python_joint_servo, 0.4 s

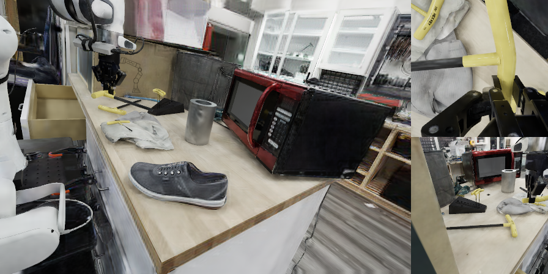R joints 28 -22 1 -157 1 134 -12, 323 181 112, -2 0 -100, -63 78 1, 20. Camera 127 -662 311, 61 70 -37, 78 -59 19
arm.servo_j([0.491, -0.389, 0.014, -2.747, 0.022, 2.343, -0.205])
arm.gripper.move(0.020)

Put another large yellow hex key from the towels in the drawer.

arm.servo_j([0.617, -0.505, 0.056, -2.819, 0.049, 2.313, -0.337])
arm.gripper.move(0.000)
